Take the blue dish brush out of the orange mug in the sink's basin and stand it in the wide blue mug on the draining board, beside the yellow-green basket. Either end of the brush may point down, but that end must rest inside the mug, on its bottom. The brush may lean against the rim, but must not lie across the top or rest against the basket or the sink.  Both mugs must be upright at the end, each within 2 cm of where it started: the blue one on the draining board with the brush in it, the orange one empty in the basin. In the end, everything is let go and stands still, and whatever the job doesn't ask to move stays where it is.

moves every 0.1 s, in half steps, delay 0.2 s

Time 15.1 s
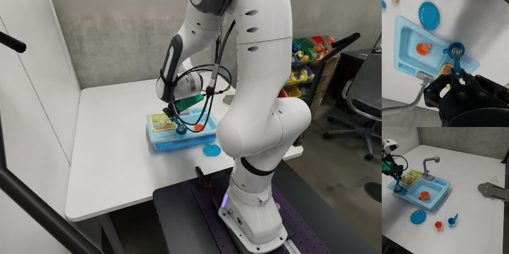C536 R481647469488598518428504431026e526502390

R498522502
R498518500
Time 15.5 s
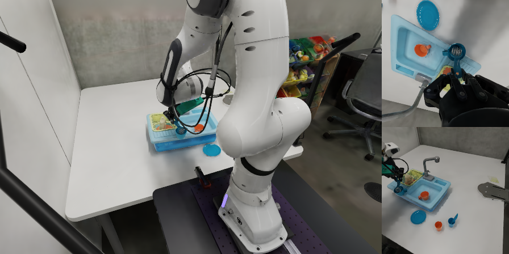C536 R481651469488598518428504431026e525504392

R500516498
R500510500
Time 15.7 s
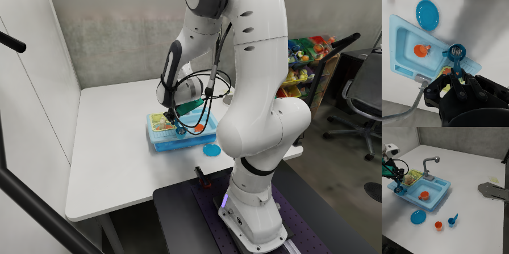C536 R481652468488598518428504431026e525504393

R498506500
hold
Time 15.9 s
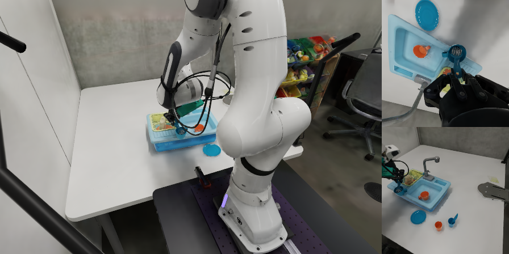C536 R481653468488598518428504431026e524505394

hold
hold
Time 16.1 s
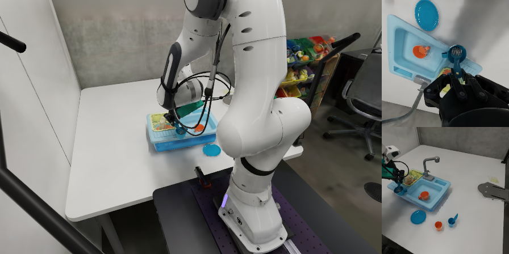C536 R481654468488598518428504431026e524505394

R498500502500502500528
R498500500500502500528
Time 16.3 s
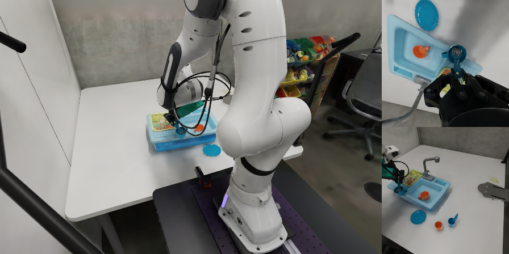C536 R481654468488598519428504431026e524505394

R498500500500502500528
R498500500500502500519
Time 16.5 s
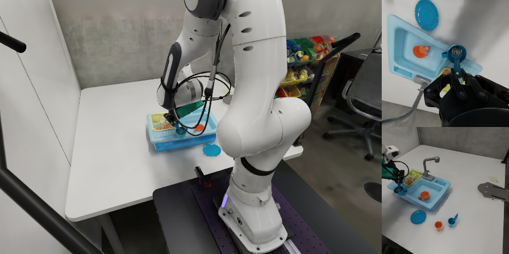C536 R481654468488597519428504431030e524505394

R498500500500502500511
hold
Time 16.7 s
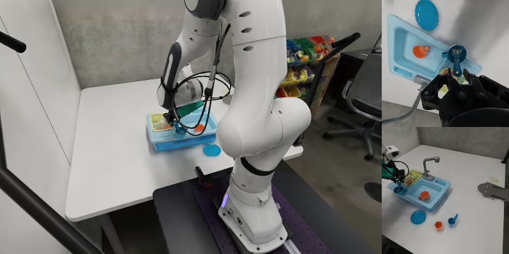C536 R481654468488597519428504431047e524505394

hold
hold
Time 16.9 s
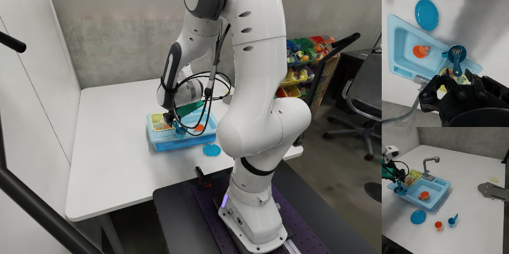C536 R481654468488597519428504431054e524505394

hold
hold
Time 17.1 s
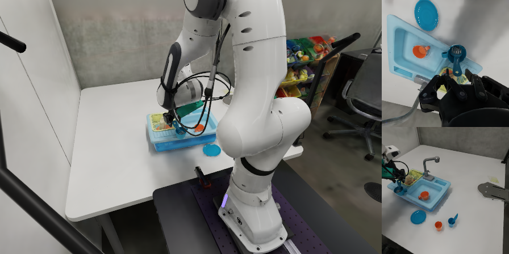C536 R481654468488597519427504432054e524505394

hold
hold
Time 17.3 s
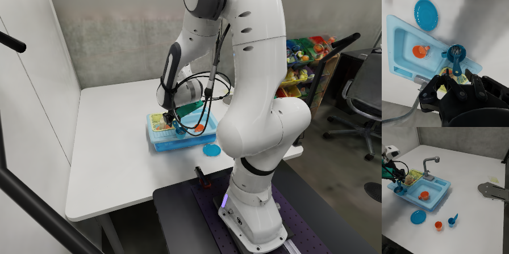C536 R481654468488597519427504432054e524505394

hold
R502484498500498500508
R505466493500498500508
R508430487500500500523
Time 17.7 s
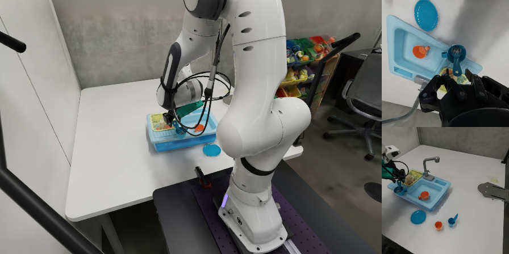C536 R481654468488597519427504432054e524505394

R515398478498500498518
R522376467498500498522
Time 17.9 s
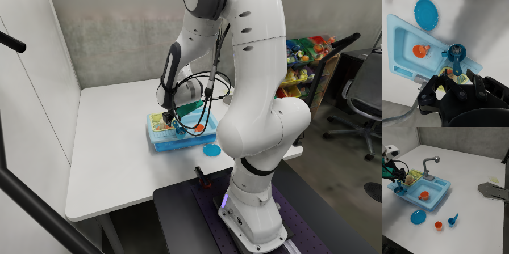C536 R481653469488597519427504432064e524505393

R527366458496500499514
R530386454496500499505
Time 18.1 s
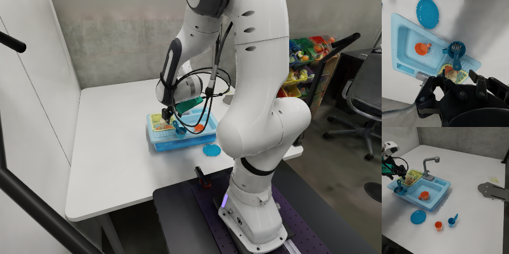C536 R480650470487597520427504432074e525503392

R530410454
R527446458
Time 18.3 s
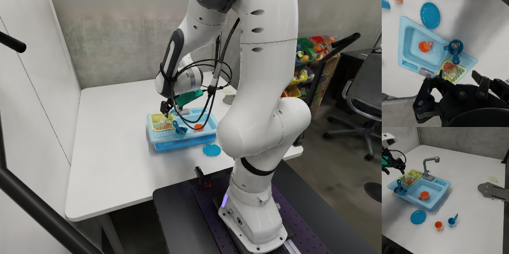C536 R481641470487597520427504432088e529499386

R522474465
R518490469
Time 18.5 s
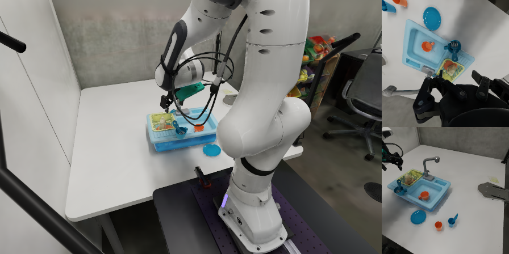C536 R482632468487597520427505432088e532496379

R517496474
R515496476
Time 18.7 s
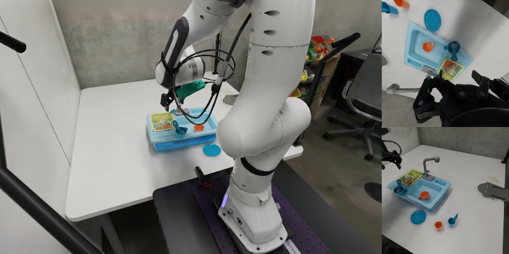C536 R482630467487597520427505432088e534495376

R513494478
R512492482
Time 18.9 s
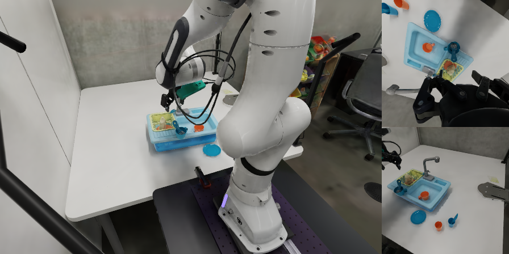C536 R483630466488597520427505432088e534495376

R508492487
R505492491
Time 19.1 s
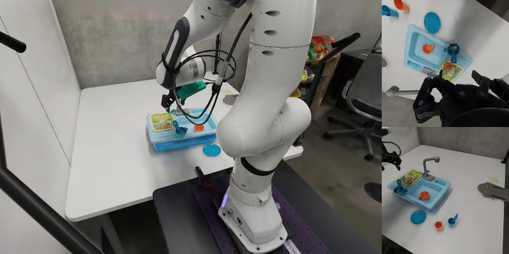C536 R483631465488598519427504432088e534494376

R501496496
hold
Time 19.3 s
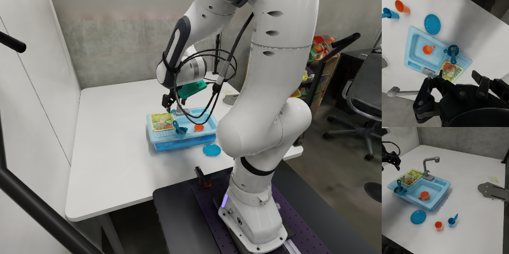C536 R484630464488598518427504432088e535494375

hold
R498504502
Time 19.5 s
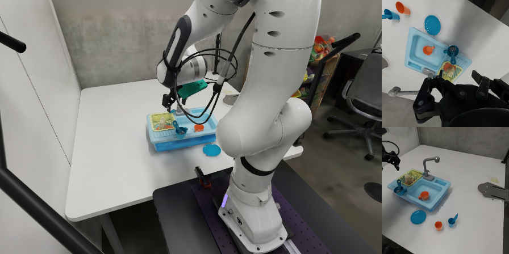C536 R484629464488598518426504432088e535494374

R498504502
R498504502
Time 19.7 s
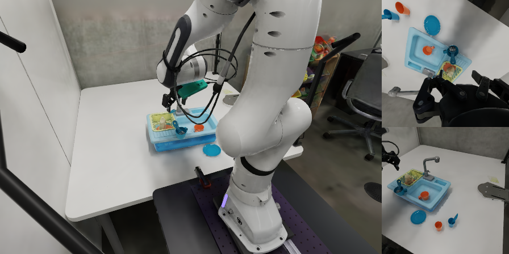C536 R484629463488598518426504432088e535494373

R498504502
R498504502
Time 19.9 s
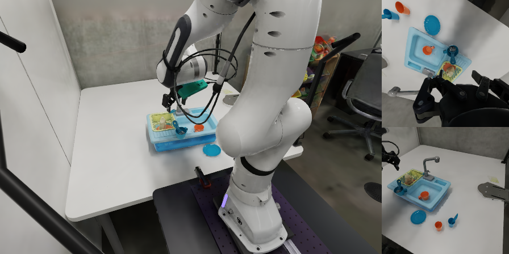C536 R484629463488598518427504432088e535494373

R498504502
R498504502
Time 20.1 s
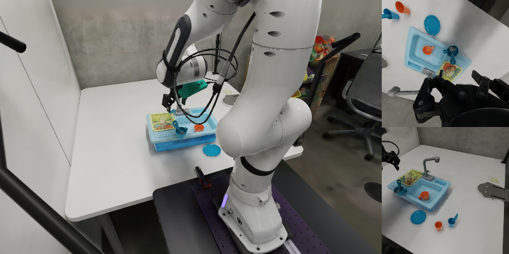C536 R484629463488598518427504432088e535494373

R498504502
R498502502
R499502504
R499500504
R499500504
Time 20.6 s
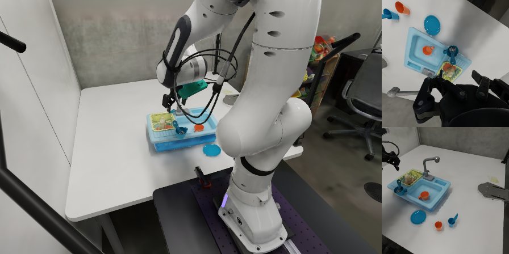C536 R484629463488598518427504432088e535494374

R497498504
R497498504
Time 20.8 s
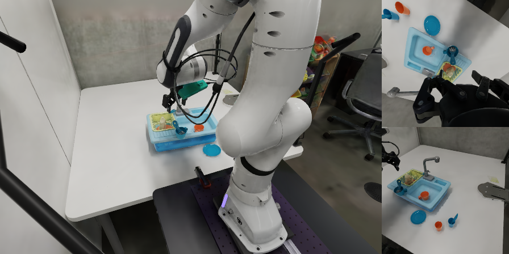C536 R484630463488598518427504432088e535494374

R497498504
R497498504
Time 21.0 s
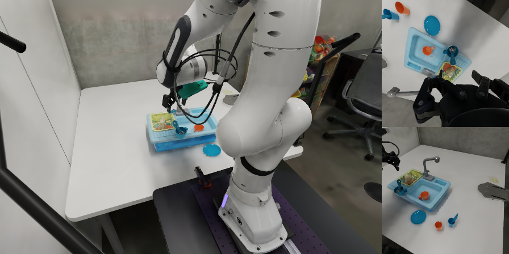C536 R484630463488598518427504432088e535494374

R499500504
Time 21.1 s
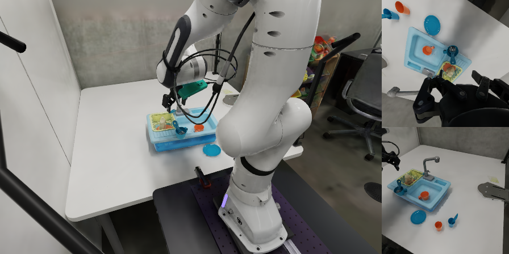C536 R484629463488598518427504432088e535494374

done
